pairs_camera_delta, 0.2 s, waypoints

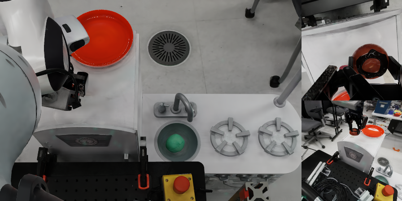R -199 -17 806, 0 42 91, -98 -18 9, 60. Camera 808, 0 -43 -90

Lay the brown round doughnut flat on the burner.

position x=+0 y=+1 z=-2 rotation rx=+0.0 ry=+0.0 rz=+0.1 grip=-40
